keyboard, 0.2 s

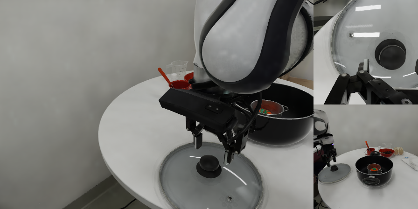R 105 334 354, 0 100 -3, -69 2 73, 70. Camera 418, -3 49 87, 100 7 0

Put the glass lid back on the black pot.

> w1 x1
